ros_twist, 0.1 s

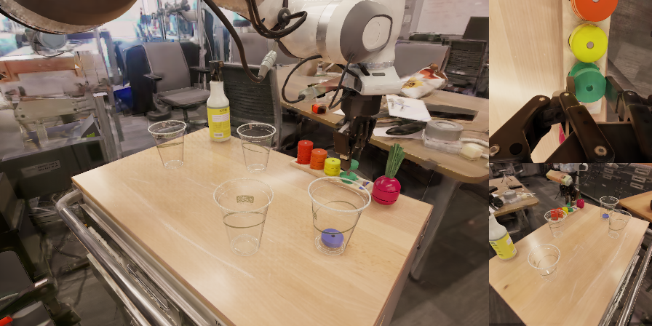R 777 -126 60, 0 0 -100, 100 -8 0, 36. Camera 216 -332 355, 64 61 -47, 68 -73 -2

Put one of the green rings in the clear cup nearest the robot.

twist: {linear: {x: -0.062, y: -0.001, z: 0.208}, angular: {x: 0.01, y: 0.02, z: -0.01}}
gripper: {position: 0.028}
